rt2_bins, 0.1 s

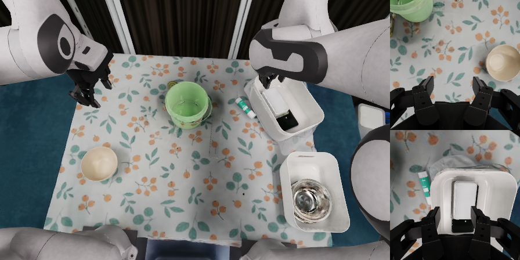R 549 -234 163, -2 -10 -99, 51 -86 8, 47. L 420 291 213, -9 -13 -99, -96 27 5, 60. Camera 80 7 838, 37 1 -93, 8 -100 2

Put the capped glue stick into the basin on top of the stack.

0 128 137 128 123 129 131 157 136 121 123 126 128 124 75
